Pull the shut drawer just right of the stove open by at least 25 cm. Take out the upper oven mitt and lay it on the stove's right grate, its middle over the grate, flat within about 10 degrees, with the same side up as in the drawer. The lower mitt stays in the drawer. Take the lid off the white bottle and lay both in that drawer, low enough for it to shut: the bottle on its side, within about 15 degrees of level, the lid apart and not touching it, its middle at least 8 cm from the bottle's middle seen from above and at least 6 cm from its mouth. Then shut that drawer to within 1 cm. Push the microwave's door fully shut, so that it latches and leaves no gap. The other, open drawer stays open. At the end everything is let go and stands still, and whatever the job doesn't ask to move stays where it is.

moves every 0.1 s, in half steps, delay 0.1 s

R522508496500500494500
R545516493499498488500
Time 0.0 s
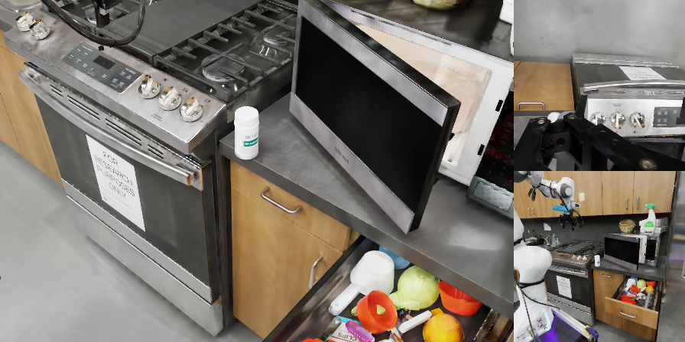C541 R432585434489598516419481556088e384516316

R571526487499498480491
R589534482498496474491
R598538479498496472488
R600538479498494472495
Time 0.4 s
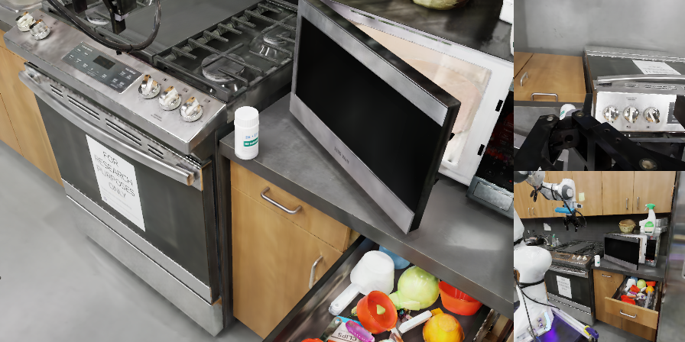C541 R440588433497599516418489556078e384516317

R600536479498494472491
R600534479498494472495
R600534479498494470491
R600534479498494470495
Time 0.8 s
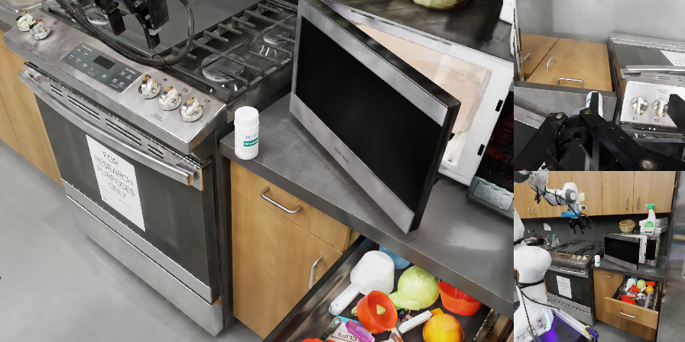C541 R454593430510598515417501555069e385516318

R600534477498494470490
R598534477498492472494
R598534477498492472490
R600534479498492472495
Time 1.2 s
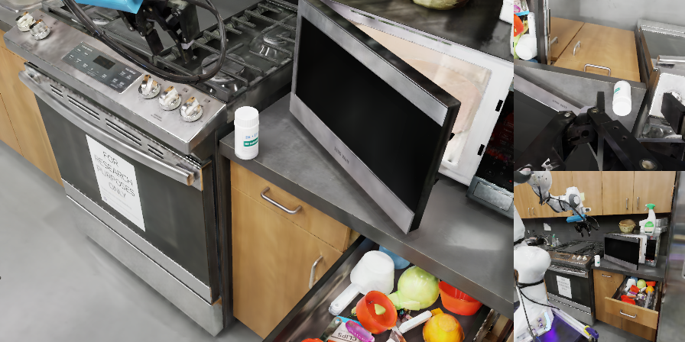C541 R468598428524596514417513554058e387516320

R600534479496494472491
R598534479496494472495
R598534479498494472491
R598534481498496472495
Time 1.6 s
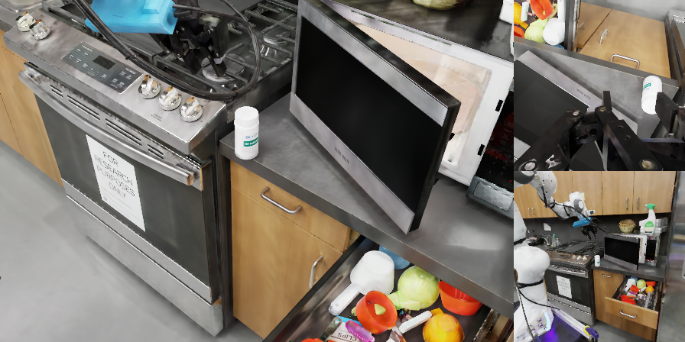C541 R482603425537592514417525550048e390516322

R596534480500498472490
R595532482500498472494
R595532482500498472491
R595532482500498472495
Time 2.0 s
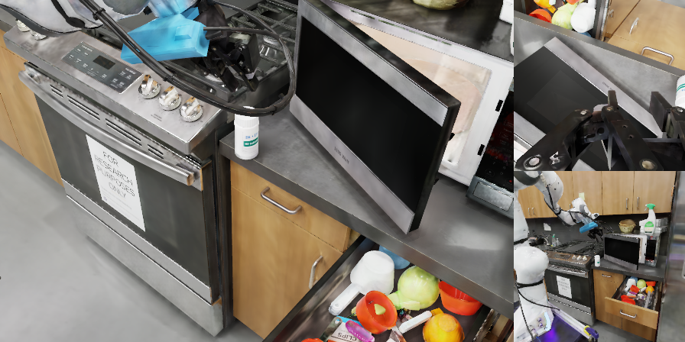C541 R496608422549586513421538548037e395516326

R595534482500498472491
R595534484500498472495
R595532486500498474491
R599530489502498474495
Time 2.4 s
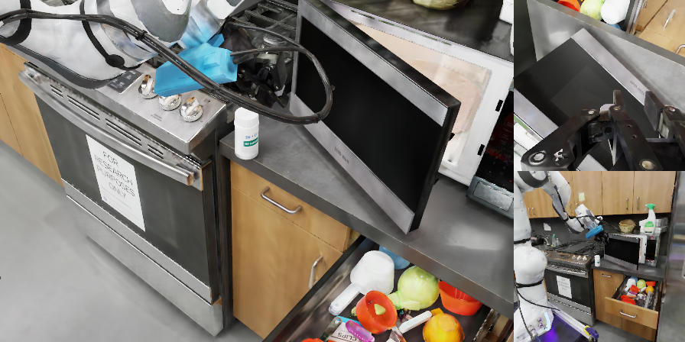C541 R509613419561578513426550546028e401518329

R603528493502498474490
R605528493502498472495
R605530495502498472490
R604530497502496474495
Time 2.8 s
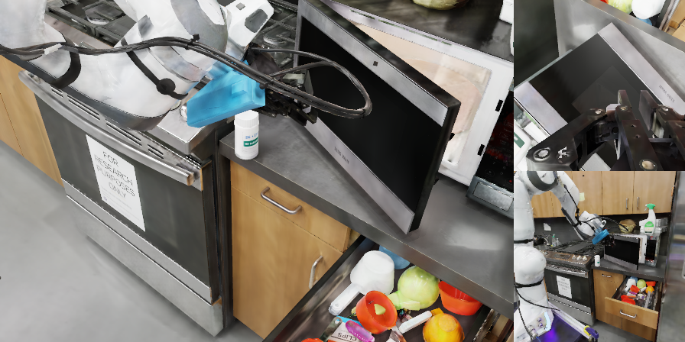C541 R522618416571569513433560544017e409520333

R606530499504496474490
R606528499504496474495
R608528501504496474492
R608530503502496476500
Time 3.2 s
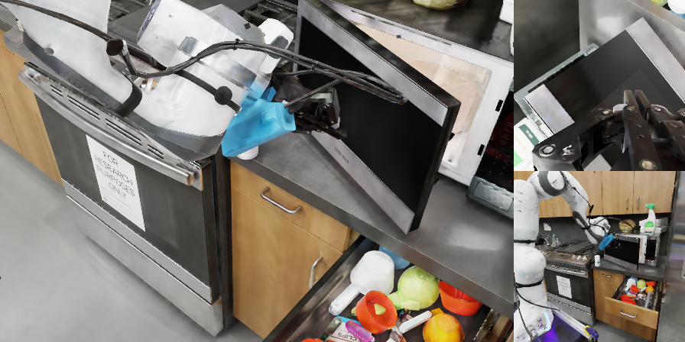C541 R535623414580559514442569542007e419524337

R610528509501496478494
R611526514501498480500
R609522523503500484500
R606520531503500488500
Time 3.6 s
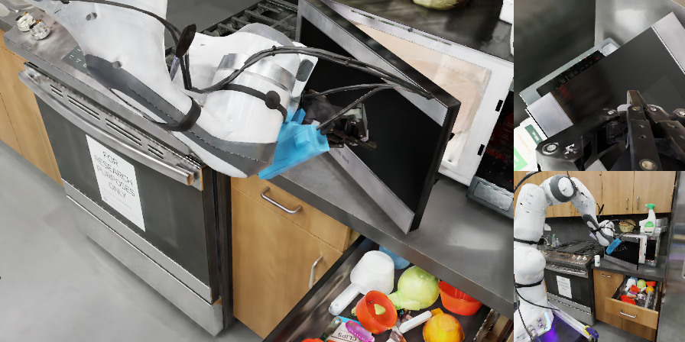C541 R548628413585551515447575541000e428530342

R604516539503500492500
R601514545502500494500
R599510547
R595510547
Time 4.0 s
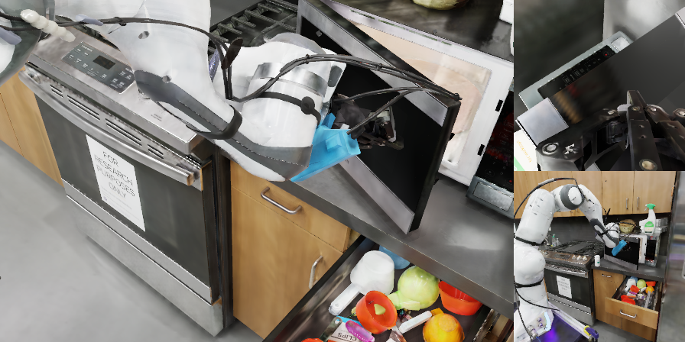C541 R561630418586548515451576542000e436538346

R595508549
R593506550
R593504554
R592502556
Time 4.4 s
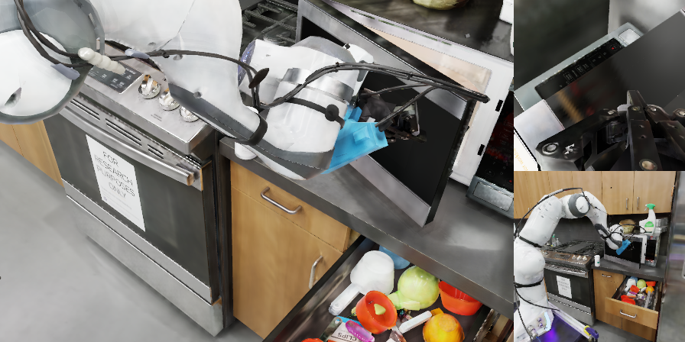C541 R572631424587547514451576543000e443547350

R590502560
R588502562
R586502562
R580502558
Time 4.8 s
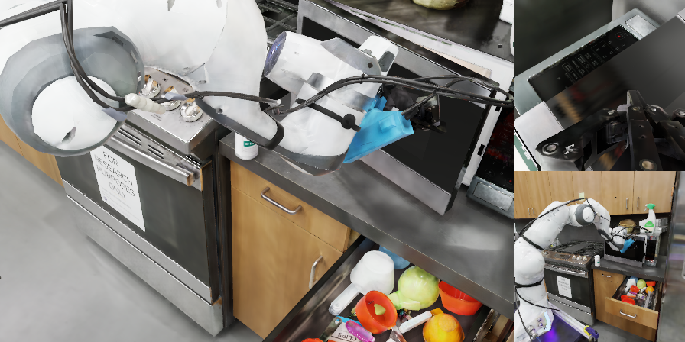C541 R582632431587548514451576542000e450558353

R571500547
R562500538
R554498532
R543496523
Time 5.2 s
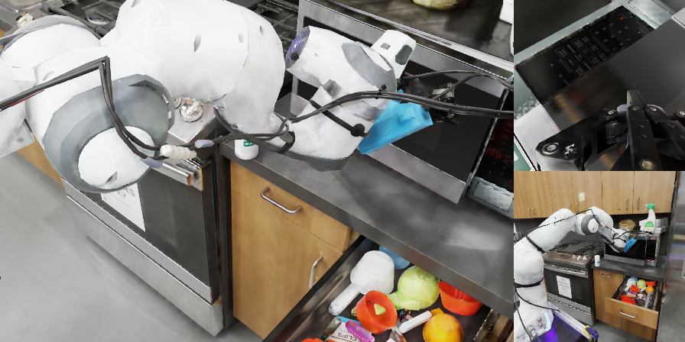C541 R590632438586548516450576542000e455569355

R539494521
R535496518
R533494518
R529494516
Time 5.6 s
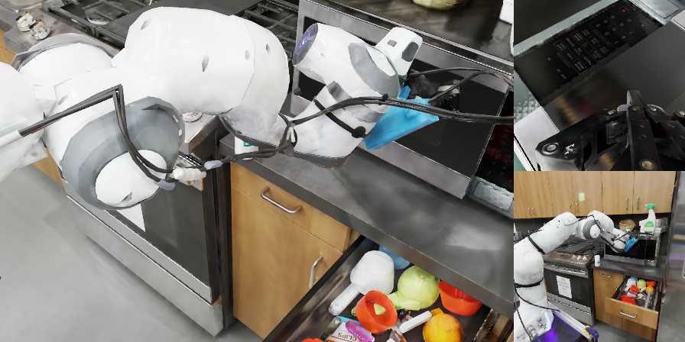C541 R593632441586548516450576542000e456575356

R529496514
R527498512
R500500500
R500500500
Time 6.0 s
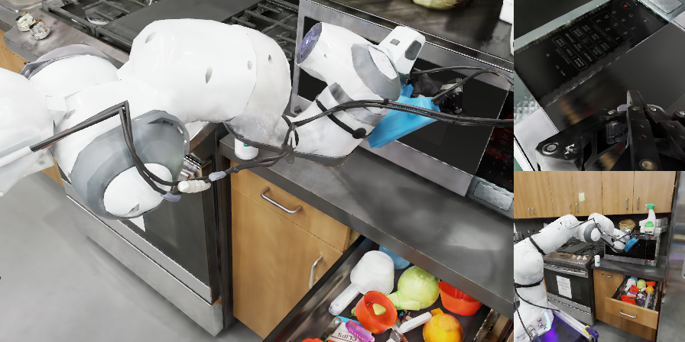C541 R594633442586548516450576542000e457578356

hold
hold
hold
hold
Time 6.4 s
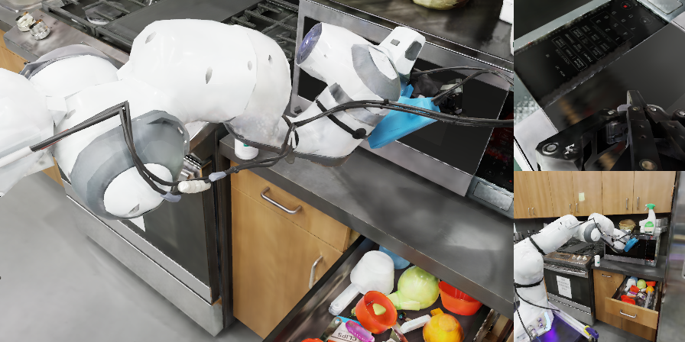C541 R594633442586548516450576542000e457578356

hold
R478504499496496500499
R456510495494494500499
R430518491490490499514
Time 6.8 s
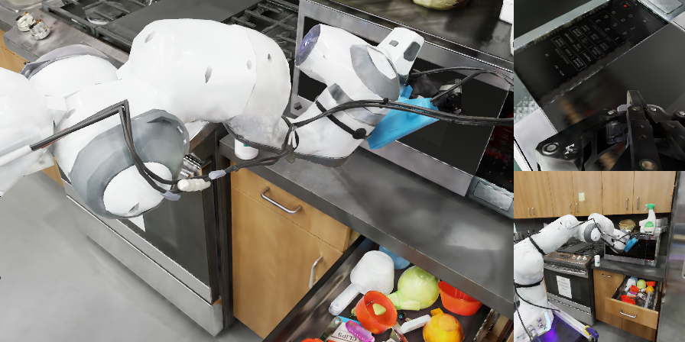C541 R594633442587547516450576541000e456577357

R413516484488490501505
R399512475486490503507
R394510469486490503500
R390508464486490503507
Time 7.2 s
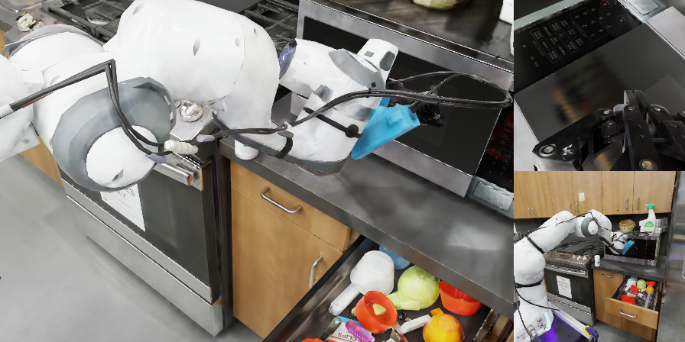C541 R584638444586547520449579534008e453570358

R386510462486490503500
R386512462484490503506
R384512464484490503500
R386512464484490503507
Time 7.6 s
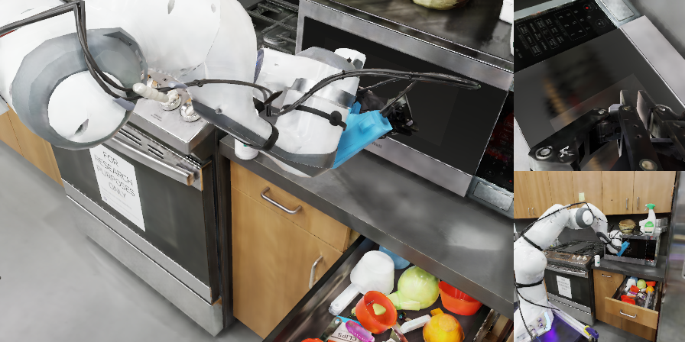C541 R571642442585548522448582525015e447559359

R386510466486490501500
R388510466486490499507
R390508466486490499500
R392506467484490497507
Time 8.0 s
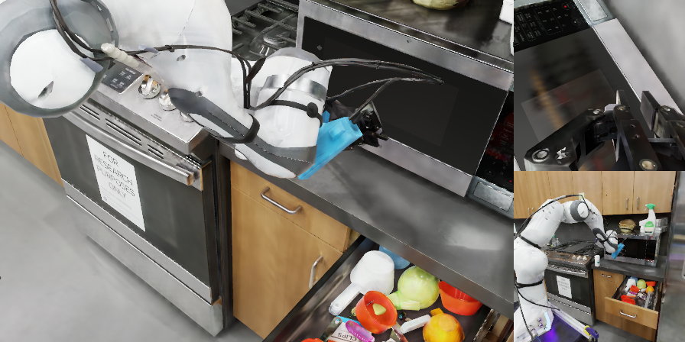C541 R556646440583550525445582516023e441551359

R394504469484490495500
R396504471484490495507
R396504473486490495500
R397510477486490493506
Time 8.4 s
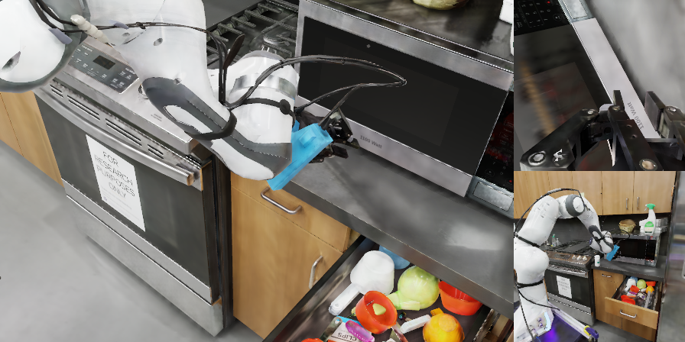C541 R543651438581552527444583506030e435545358

R399514481487490491500
R402520489487488489505
R406526496489488489500
R414534500489486487500
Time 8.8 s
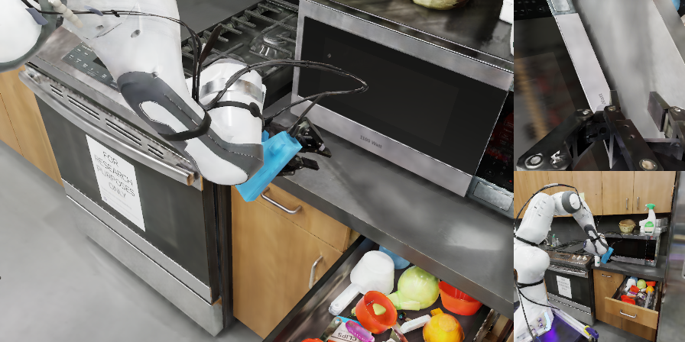C541 R530656437580553528446584497036e431541358

R422540505491486487500
R431546511491486485500
R439554516491486485500
R448564525493486483500
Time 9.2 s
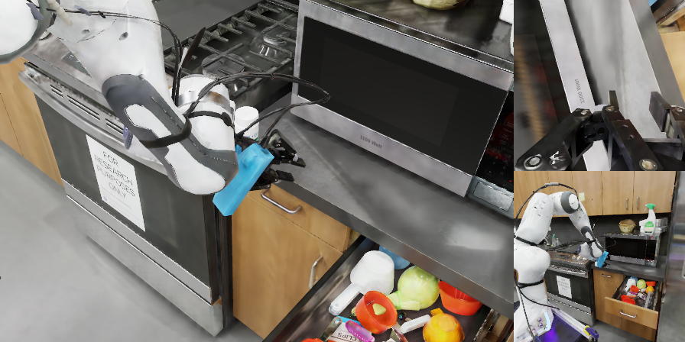C541 R519664437580551532450586488037e428542361

R458574529493486483500
R465580536495488484500
R473582538495488484500
R477582543497488484500
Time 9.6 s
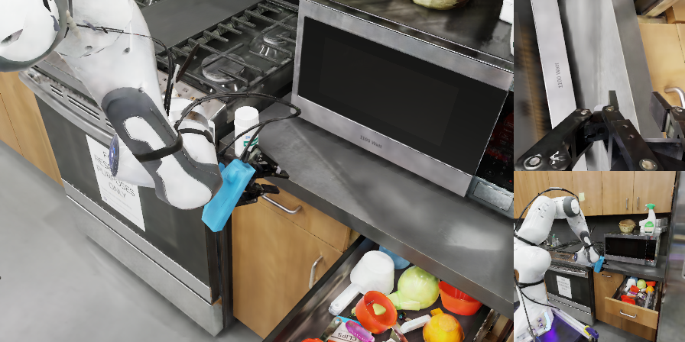C541 R512675440581546535458589481037e429547366

R483582549497486484500
R484584551499486484500
R486582551499488484500
R491562541501492488500
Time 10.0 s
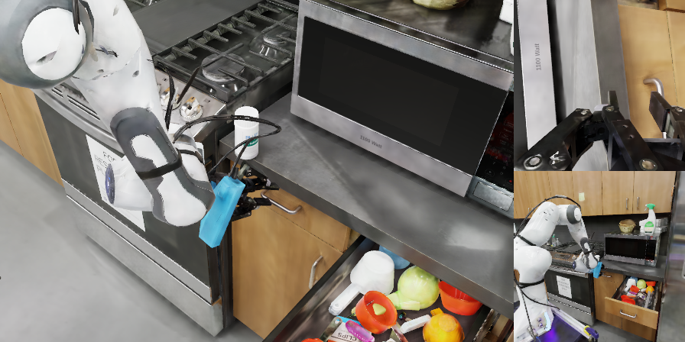C541 R508687444582542539465591476037e430556373

R491554539501492488500
R494546536501494490500
R494540534501494490500
R494536530501494492500
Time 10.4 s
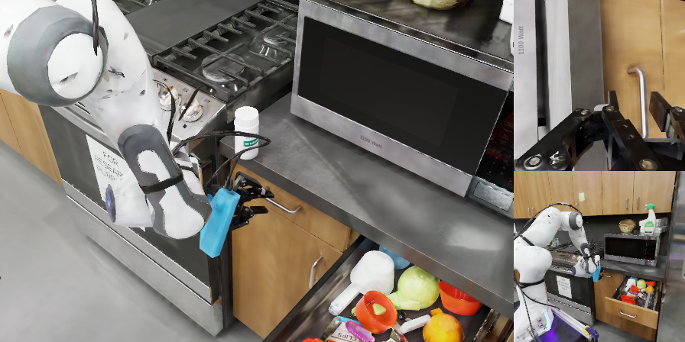C541 R507696448582538542470592474037e431564377

R494530528501494492500
R496526524501496492500
R497520522501498492500e495530516
R497518520500498494500e493528516
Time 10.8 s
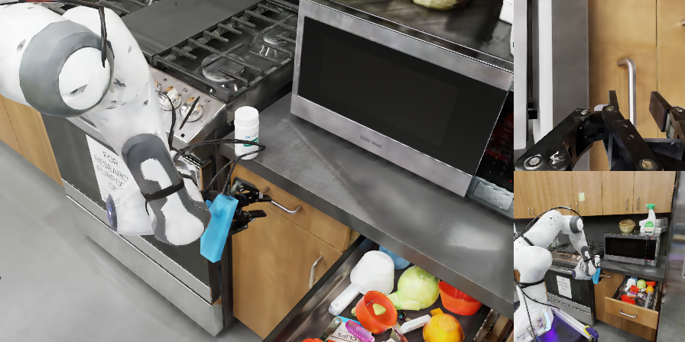C541 R506701450582537544473592473037e432569380

R497516520500498494500
R499516518500498494500
R501512514500498494500
R501508510500500494500
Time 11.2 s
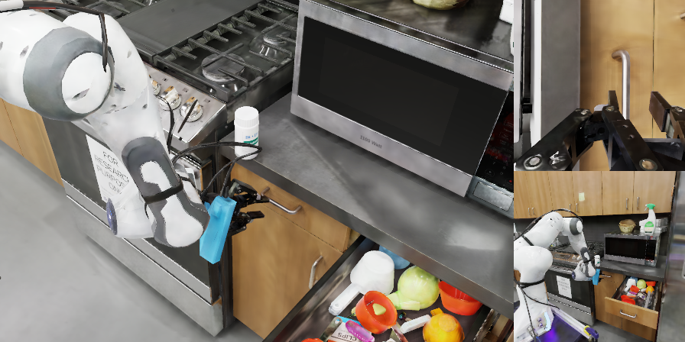C541 R505704452582536545475593472037e431572381

R504502506
R504498506
R504496506
R502496506
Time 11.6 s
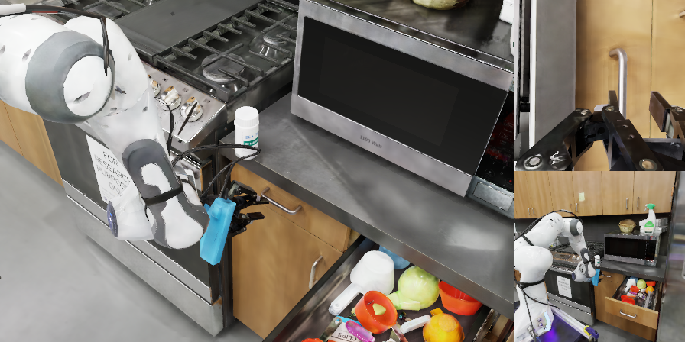C541 R505705453582535545476593472037e431573382

R502498504
hold
hold
hold
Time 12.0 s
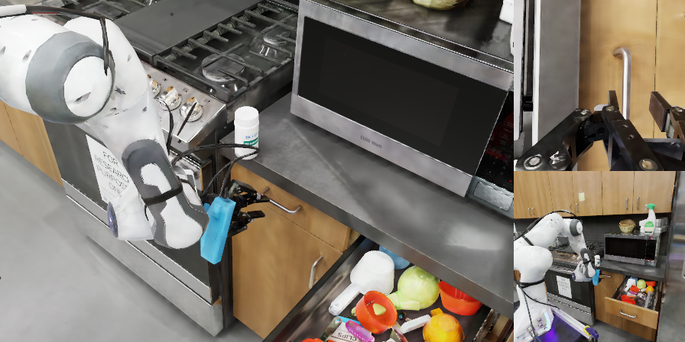C541 R505704453582534546477593472037e431574382

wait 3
R512504507
R523508516
R535514520
R543522523
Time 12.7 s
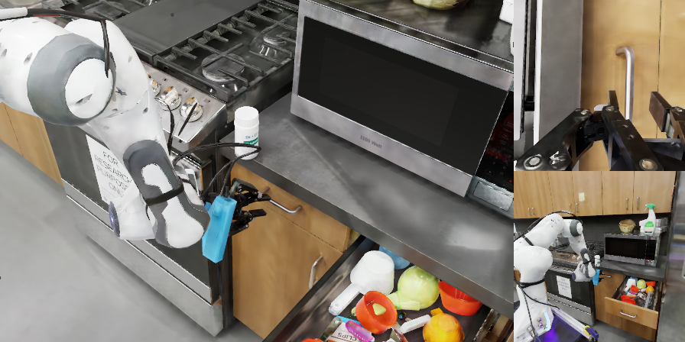C541 R506704455583533546478594473037e431575382

R545526519
R545528519
R533524512
R520518507e502522504
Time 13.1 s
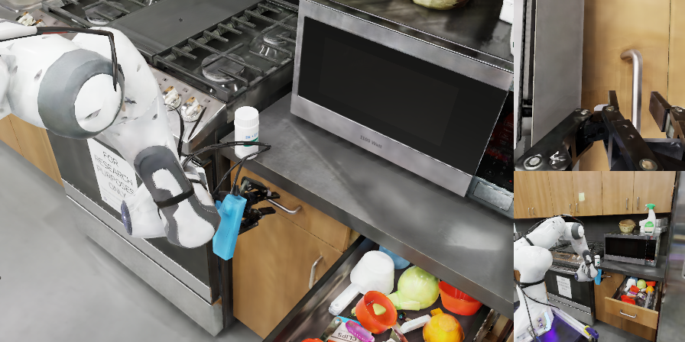C541 R512706458583532545479594473037e433579382

R510514505e498512504
R504510502
R500508502498498504462
R500506500498500504462
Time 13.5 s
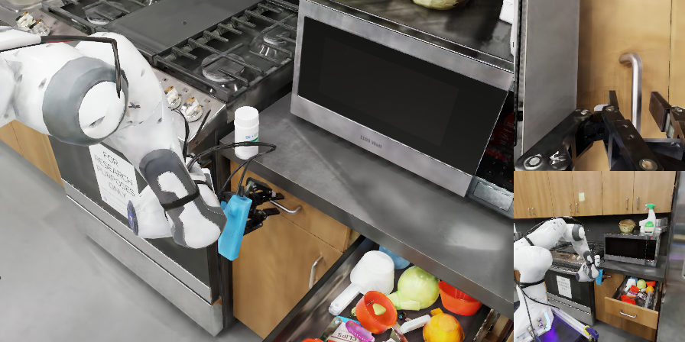C541 R514707458583532545479594473036e433581383

R500504500500500504465
R500502500500500502475
R500502500500500502485
R500500500502500500489
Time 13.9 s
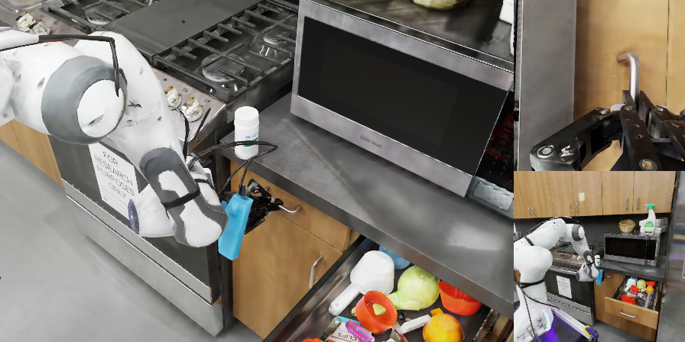C541 R514708458583533545478593472011e433581383

R500500500502500500489
R500500500502500500489
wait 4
R485502483498500504490
R470502464494500506490
R452502443489500509490
R433502421485500513490
R418502402483500517490
R409502392479500519490
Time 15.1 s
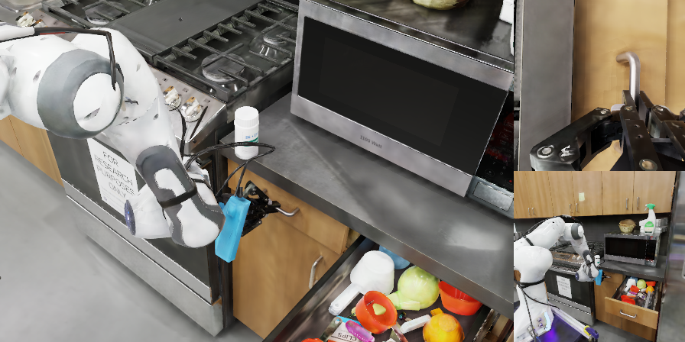C541 R511708455582535545476593471011e432579383

R404502385479500519490
R402502383477500518490
R402502383477500518490
R402502383477500518490
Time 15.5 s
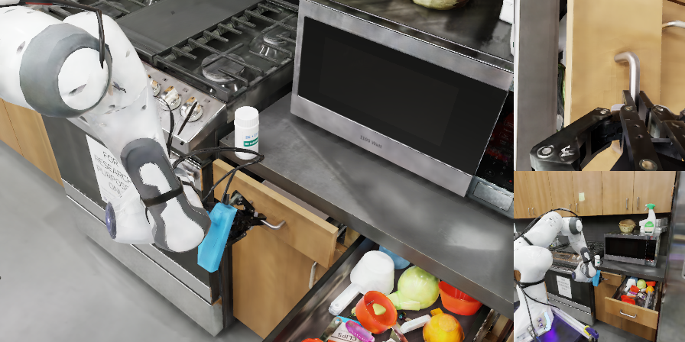C541 R503708445580543542471589465011e430570381

R402502383477500518490
R402502383477500518490
R402502383477500518490
R402502383477500518490
